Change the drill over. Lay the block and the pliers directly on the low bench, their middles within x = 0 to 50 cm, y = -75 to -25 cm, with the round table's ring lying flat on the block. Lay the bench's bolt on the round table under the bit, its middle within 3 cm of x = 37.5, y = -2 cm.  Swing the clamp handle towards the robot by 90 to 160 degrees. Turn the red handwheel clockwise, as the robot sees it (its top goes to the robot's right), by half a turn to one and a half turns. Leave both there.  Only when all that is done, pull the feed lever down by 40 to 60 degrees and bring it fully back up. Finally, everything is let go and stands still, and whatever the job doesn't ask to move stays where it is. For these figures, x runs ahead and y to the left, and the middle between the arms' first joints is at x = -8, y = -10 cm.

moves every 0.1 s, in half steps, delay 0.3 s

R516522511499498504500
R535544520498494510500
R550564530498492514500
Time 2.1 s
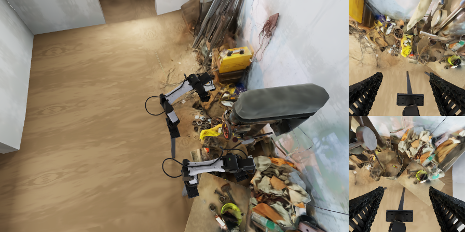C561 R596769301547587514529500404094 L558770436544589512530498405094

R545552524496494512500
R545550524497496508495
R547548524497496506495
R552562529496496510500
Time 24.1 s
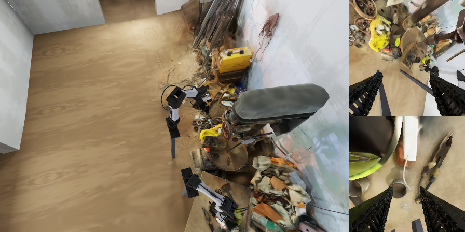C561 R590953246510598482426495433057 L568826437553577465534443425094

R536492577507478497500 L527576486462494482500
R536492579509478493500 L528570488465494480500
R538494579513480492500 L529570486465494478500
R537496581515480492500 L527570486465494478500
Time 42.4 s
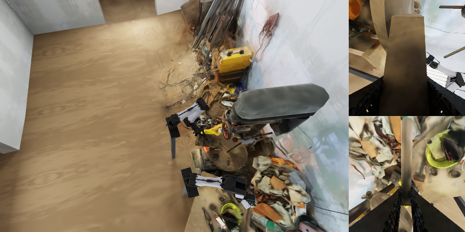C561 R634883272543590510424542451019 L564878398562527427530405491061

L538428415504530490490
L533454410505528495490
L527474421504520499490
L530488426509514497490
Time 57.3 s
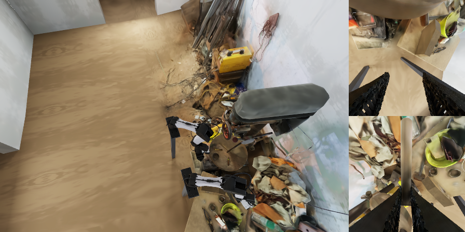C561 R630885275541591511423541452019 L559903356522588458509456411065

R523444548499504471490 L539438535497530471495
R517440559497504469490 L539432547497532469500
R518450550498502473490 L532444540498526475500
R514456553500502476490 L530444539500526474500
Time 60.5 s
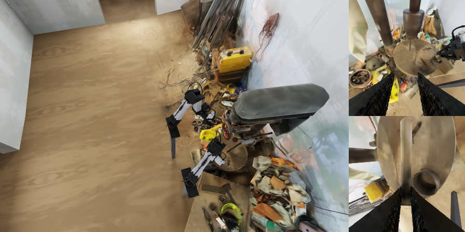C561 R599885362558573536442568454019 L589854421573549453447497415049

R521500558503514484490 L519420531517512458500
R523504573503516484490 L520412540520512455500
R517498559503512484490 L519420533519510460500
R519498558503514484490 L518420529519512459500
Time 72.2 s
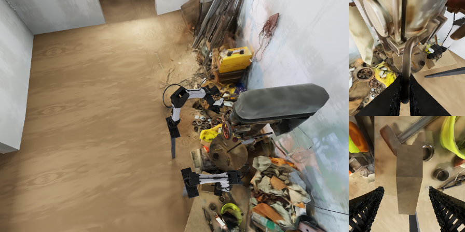C561 R598936293510599498485500401094 L589808422559563449445484418014

R467500503502502511500 L500448498484496489500
R482500501501502506500 L500448498485496490500
R488500500 L501452496487498490500
R494500499 L502456498492500489500
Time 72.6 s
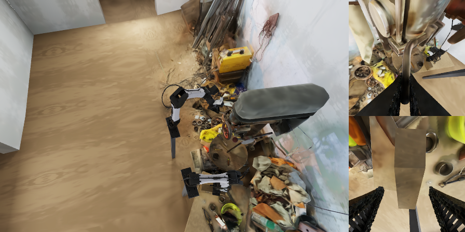C561 R592937293503600500485501401094 L589806421559562449448481417014

L502460498494502487500
L504462499496502485500
L504462499496502485500
L504462499496502485500
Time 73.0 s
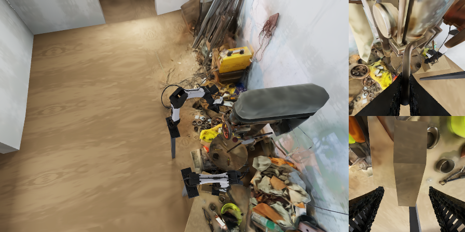C561 R591937293501600501485501401094 L589805421559561448451476416014

L504462499496502485500
L504464499498504486500
L504470499503506484500
L506470499505506485500
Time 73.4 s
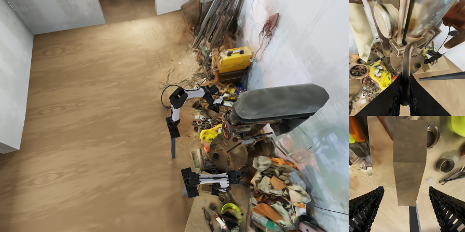C561 R590937293501600501485501401094 L588804421560560447452474416014

L506472499505508483500
L506472499505508483500
L506472499505508483500
L506474499507508483500
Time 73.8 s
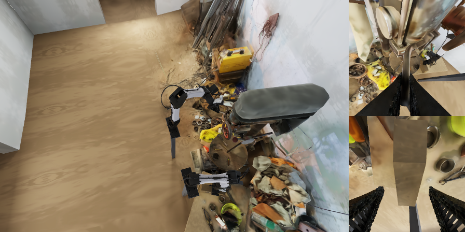C561 R590937293501600501485501401094 L588804421560560447453472416014

L506474499507508483500
L506474499507508483500
R490518498 L506474499507508483500
R478536496500502502500 L506474499507508483500
R480548497 L506474499507508483500
R494550497 L506474499507508483500
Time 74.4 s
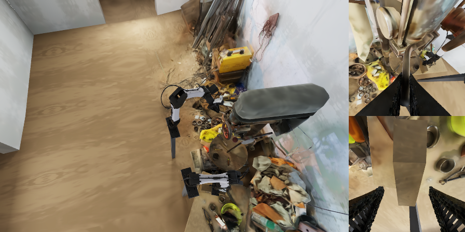C561 R590937293501600501485501401094 L588803421560559447453472416014

R526544500501502492500 L506474499507508483500
R538542500500500488500 L506474499507508483500
R536544502500500490500 L506474499507508483500
R526546502499500492500 L506476499507508483500
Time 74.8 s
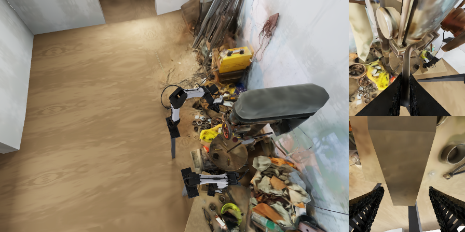C561 R582946293495600501483500401094 L588803421560559446453472416014

R528528503501500492500 L506476499509508483500
R532508501501500492500 L506476499509508483500
R536496502501500492460 L506476499509510483500
R534496502499500492460 L506476499509510483500
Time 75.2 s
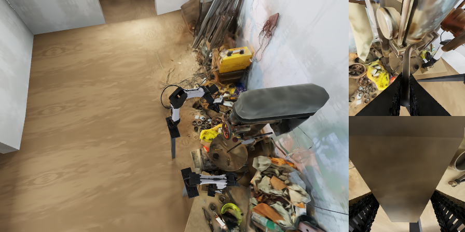C561 R583953293497600501483500401094 L588803421560559446454471416014

R534496502499498492460 L506476499509510483500
R535496500497498491460 L506476499509510483500
R535496500497498491460 L506476499509510483500
R535496498497498491460 L506476499509510483500
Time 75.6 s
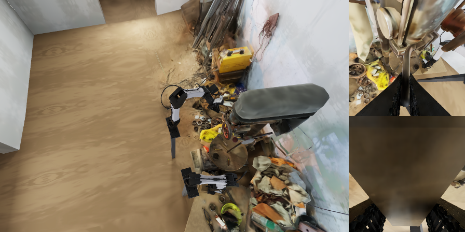C561 R583953293497600502483501402060 L588803421560559446454471416014

R533484497497498491490 L506476499509510481500
R531472497497496491490 L506476499509510481500
R527462496497486491490 L506478499509510481500
R532452493495476491490 L506478499509510481500
R532452493491466492490 L506478499509510481500
R541458495487458490490 L506478499509510481500
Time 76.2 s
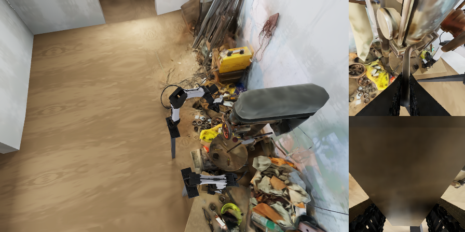C561 R583953293497600502483501401060 L588803421560559446454471416014

R549464496484456487490 L506478499509510481500
R549466500482452487490 L506478499509510481500
R545466499478454486490 L506478499509510481500
R543466497474456486490 L506478499509510481500
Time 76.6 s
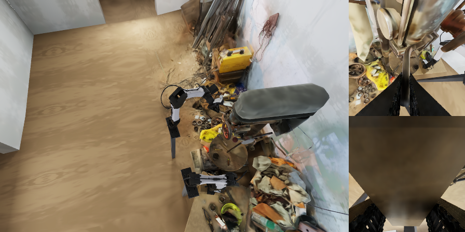C561 R580950292496600497497497400060 L588803421560559446454471416014

R541466495470460485490 L506478499509510481500
R543468495468462483490 L506478499509510481500
R544468493467464480490 L506480499511510484500
R542470493463466480490 L506478499511510484500
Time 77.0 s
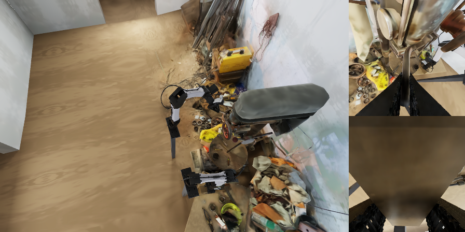C561 R580950293498599488516488402060 L588803421560559446454471416014

R534472489461470477490 L506478499511510484500
R529474486459472477490 L506478499511510482500
R519480481455476476490 L506478499511510484500
R510486475453478478490 L506478499511510482500
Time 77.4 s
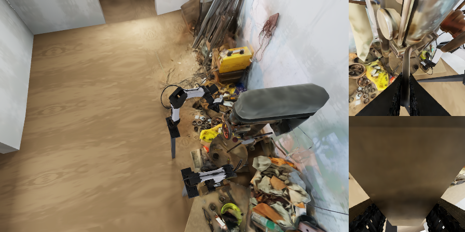C561 R582948295506597476531475408060 L588803421560559446454471416014

R505490472451482478490 L506478499511510482500
R505492468450486474490 L506478499511510482500
R515492470448490469490 L506478499511510484500
R519490469451494468490 L506478499511510482500
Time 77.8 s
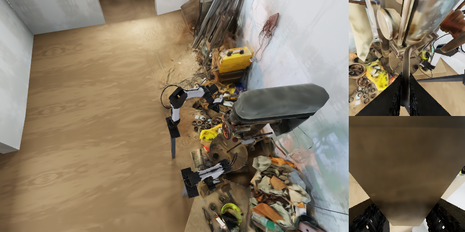C561 R582949296517592464542461418060 L588803421560559446454471416014

R521484469456498471490 L506480499511510482500
R518486466466502474490 L506480499511510482500
R510490465471504479490 L506480499511510484500
R507494469477504482490 L506478499511510484500
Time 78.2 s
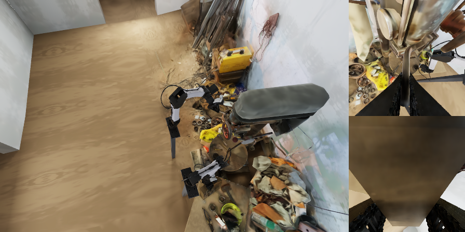C561 R581952296527584452544445429060 L588803421560559446454471416014

R503500472478504486490 L506480499511510482500
R498498475482504489490 L506478499511510482500
R493498479487504492490 L506478499511510482500
R500500500500500500490 L506480499511510482500
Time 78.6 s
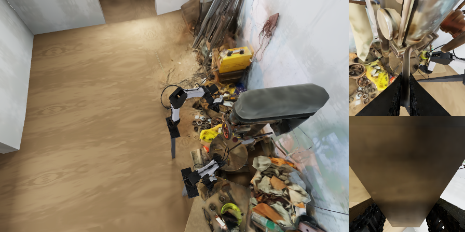C561 R583952294532577446540437433060 L588803421560559446454471416014

R500500500 L506480499511510484500
R496500497 L506478499511510482500
L506478499511510482500
R500500502500500500535 L506480499511510484500
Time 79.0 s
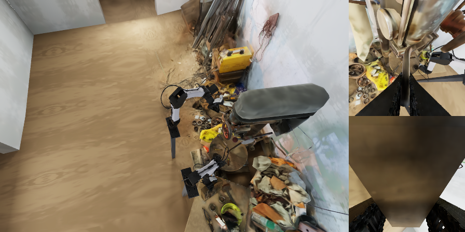C561 R583952294532577445539436434060 L588803421560559446454471416014

R498498502500500500535 L506480499511510484500
R498502502500500500529 L506480499511510482500
R498504502 L506480499511510482500
R495510505 L506480499511510482500
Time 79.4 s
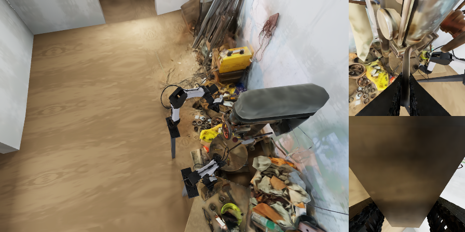C561 R583952294532577445539436434093 L588803421560559446454471416014

R487518508500502500500 L506480499511510484500
R484520512 L506480499511510484500
R482518511 L506480499511510482500
R480516511500502502500 L506480499511510482500
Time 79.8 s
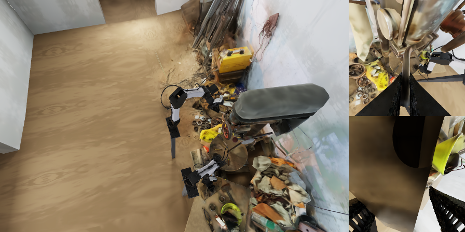C561 R583954296532578446540438433094 L588803421560559446454471416014

R476514510 L506478499511510482500
R474512508 L506478499511510482500
R472510508495502503500 L506480499511510484500
R473506506495504503500 L506478499511510482500
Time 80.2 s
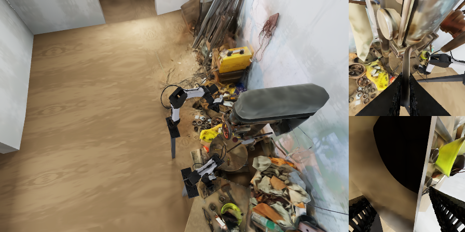C561 R582957300532580449540439431094 L588803421560559446454471416014

R473502502495504503500 L506478499511510482500
R474498498493504503500 L506480499511510484500
R475496494493502503500 L506480499511510484500
R477494490491502503500 L506478499511510482500
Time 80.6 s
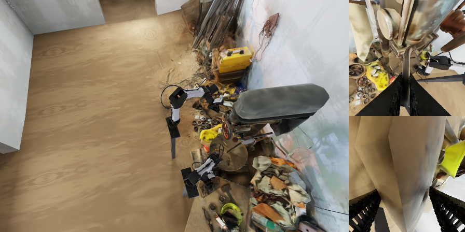C561 R581960304532581451540442429094 L588803421560559446454471416014

R479492491491502505500 L506480499511510482500
R480480497491500505500 L506480499511510484500
R478466500491500505500 L506480499511510482500
R481448515493500503500 L506480499511510482500
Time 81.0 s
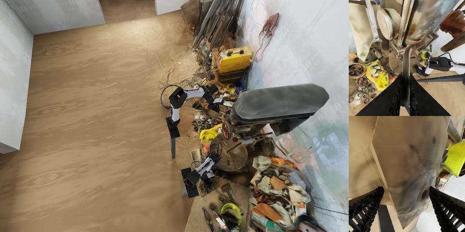C561 R579960306531582452539443428094 L588803421560559446454471416014

R482430523 L506480499511510484500
R488414539 L506480499511510484500
R486406546 L506480499511510482500
R489430531 L506478499511510482500
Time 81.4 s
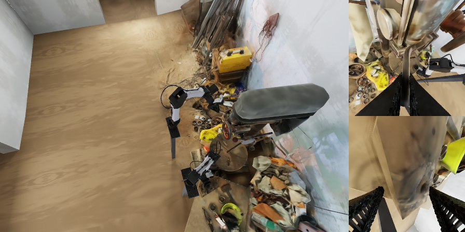C561 R575955306530581450541441430094 L588803421560559446454471416014

R488460512 L506480499511510482500
R487482494495504503500 L506480499511510482500
R484486485493504505500 L506480499511510482500
R486486486493502505500 L506480499511510484500
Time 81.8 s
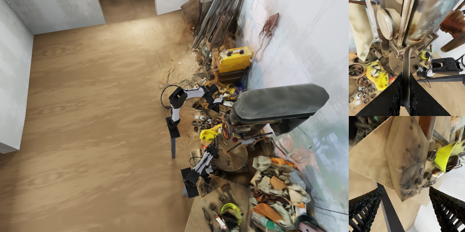C561 R576945314533581452540442429094 L588803421560559446454471416014

R486486486493502505500 L506480499511510482500
R489488490495500505500 L506480499511510482500
R496490499 L506480499511510482500
R505494509 L506480499511510482500
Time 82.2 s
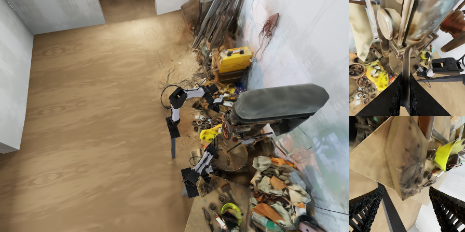C561 R574945312531581450539441429094 L588803421560559446454471416014

R506496511 L506480499511510484500
R505498507 L506480499511510484500
L506478499511510482500
L506478499511510482500
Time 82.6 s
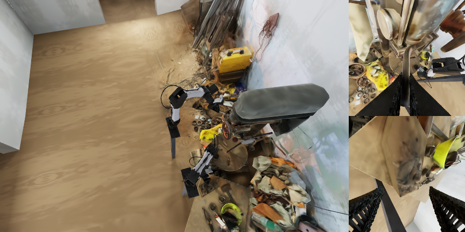C561 R573944312530581449540441430094 L588803421560559446454471416014

L506480499511510484500
R490472515513506496500 L506480499511510484500
R477442527527514494500 L506480499511510482500
R478420547542520491500 L506480499511510482500
R493420570555524487500 L506480499511510482500
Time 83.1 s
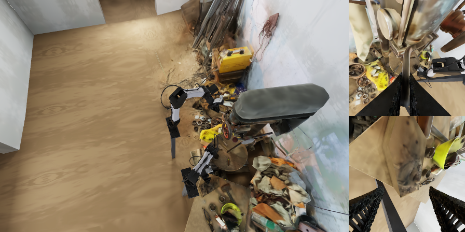C561 R573943312529581449540441430094 L588803421560559446454471416014

R506424586561528484500 L506480499511510484500
R508424588561528486500 L506480499511510482500
R511420591561528486500 L506480499511510482500
R515414594561526488500 L506480499511510482500
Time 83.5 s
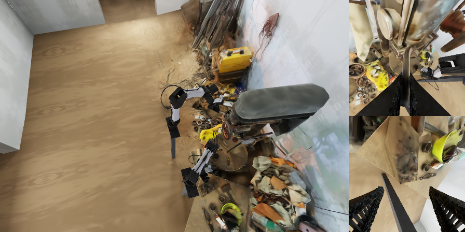C561 R568926315526588461533453418094 L588803421560559446454471416014

R524408601559528487495 L506480499511510482500
R531404606557528487495 L506480499511510484500
R540404614551528488495 L506480499511510484500
R543406608542526491500 L506480499511510482500
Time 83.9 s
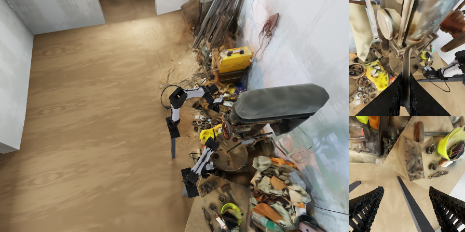C561 R568911325527594480520474405092 L588803421560559446454471416014

R551416599530528493500 L506478499511510482500
R554424590521528495500 L506480499511510482500
R562450579513528496500 L506480499511510484500
R562468567509524495500 L506480499511510482500
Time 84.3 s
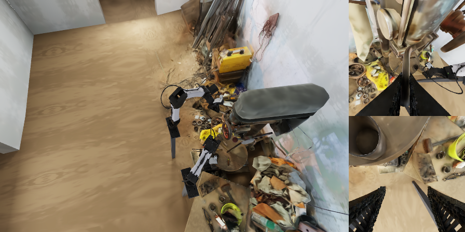C561 R575894342532595499507497400088 L588803421560559446454471416014

R555484547503522496500 L506480499511510482500
R548492530501518496500 L506480499511510484500
R538498518499514496500 L506480499511510484500
R535512508497512495500 L506480499511510482500
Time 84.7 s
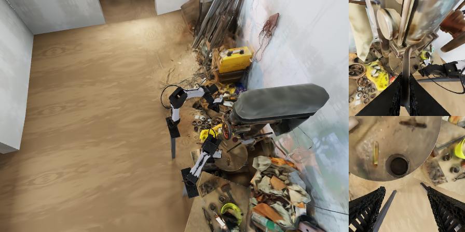C561 R584887354534594502496503400088 L588803421560559446454471416014

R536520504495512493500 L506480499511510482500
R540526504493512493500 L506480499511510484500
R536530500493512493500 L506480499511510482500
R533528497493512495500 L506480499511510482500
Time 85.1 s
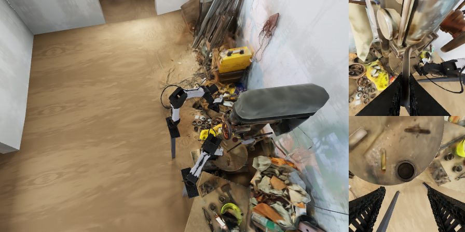C561 R587885358535594501492504400088 L588803421560559446454471416014

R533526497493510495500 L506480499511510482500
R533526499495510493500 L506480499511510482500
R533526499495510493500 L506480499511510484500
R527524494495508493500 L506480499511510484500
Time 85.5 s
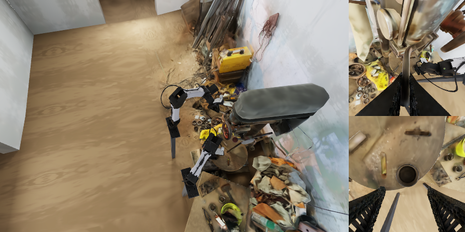C561 R589887359535594498489502401088 L588803421560559446454471416014

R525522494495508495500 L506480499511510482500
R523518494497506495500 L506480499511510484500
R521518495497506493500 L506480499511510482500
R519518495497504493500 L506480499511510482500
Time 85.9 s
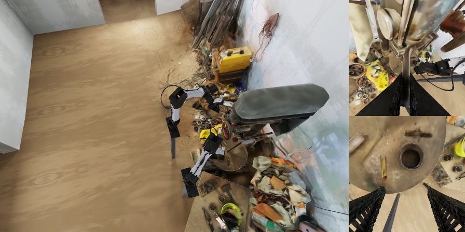C561 R591888360535593496487501401088 L588803421560559446454471416014

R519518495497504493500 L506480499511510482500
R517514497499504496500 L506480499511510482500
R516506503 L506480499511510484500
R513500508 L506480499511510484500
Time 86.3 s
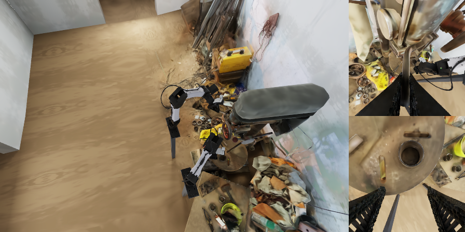C561 R591890359536593494486499401088 L588803421560559446454471416014

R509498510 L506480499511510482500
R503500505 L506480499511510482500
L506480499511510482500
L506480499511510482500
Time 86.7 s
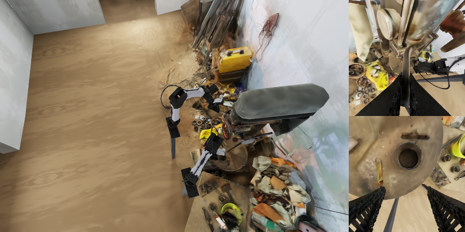C561 R593890358537593493484499401088 L588803421560559446454471416014

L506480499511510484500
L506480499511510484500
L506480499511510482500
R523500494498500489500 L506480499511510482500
